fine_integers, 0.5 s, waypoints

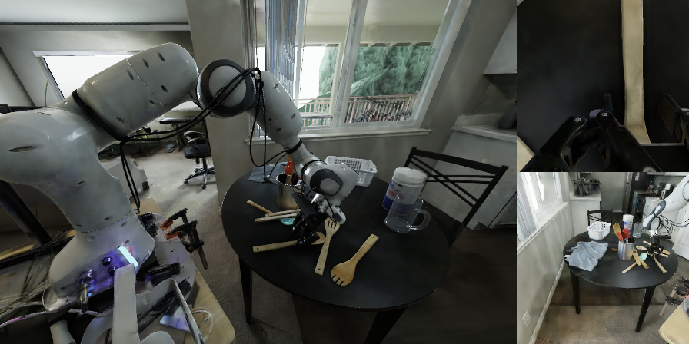R 491 -233 24, -45 26 -85, 51 86 -1, 48. Camera 72 -497 579, 59 67 -46, 74 -67 -3
49086,-23335,2374,-6926,-25114,-1818,4798

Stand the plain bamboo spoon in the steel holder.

49566,-23677,615,-7073,-25325,-1806,2956
